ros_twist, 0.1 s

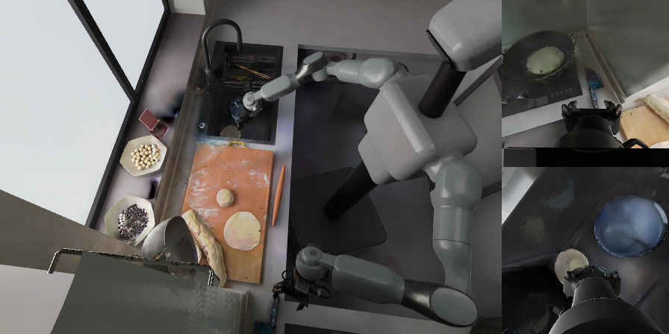R 513 -537 61, 28 -11 -95, -91 -34 -22, 3. L 541 431 331, 30 40 -87, 80 -61 0, 89. Camera 660 370 1468, -10 -41 -90, -97 24 0

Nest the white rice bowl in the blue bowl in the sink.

right_twist: {linear: {x: 0.002, y: 0.000, z: 0.148}, angular: {x: 0.00, y: 0.00, z: 0.00}}
right_gripper: {position: 0.000}
left_twist: {linear: {x: 0.000, y: 0.000, z: 0.000}, angular: {x: 0.00, y: 0.00, z: 0.00}}
left_gripper: {position: 0.089}
